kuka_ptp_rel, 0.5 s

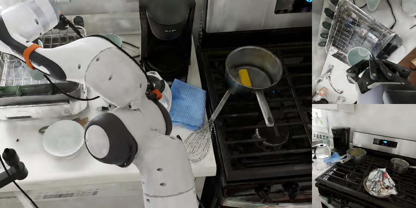R joints 16 49 44 -53 -33 98 -81, 621 475 227, 8 6 -99, -76 -64 -11, 4. Camera -202 42 1183, 58 4 -82, 7 -100 0

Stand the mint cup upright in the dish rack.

PTP_REL {A1 -1.75, A2 0.29, A3 -0.22, A4 -5.43, A5 -0.51, A6 5.07, A7 1.30}
GRIP(0.0)
